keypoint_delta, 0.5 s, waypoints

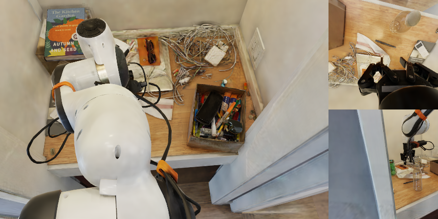R -175 759 466, -1 99 10, -97 1 -26, 65. Camera 943, 0 89 46, 100 0 0

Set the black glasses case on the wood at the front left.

R647484503509503445495500505
